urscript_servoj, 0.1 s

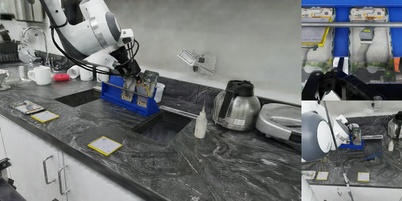R joints 12 15 -12 -128 -43 177 49, 666 48 124, 57 -6 -82, 11 99 0, 88. Camera 13 -468 324, 80 49 -34, 55 -83 7
servoj([0.2037, 0.2695, -0.2028, -2.2324, -0.7475, 3.0942, 0.8483])
rq_move(1)

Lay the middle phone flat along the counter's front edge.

rq_move(116)
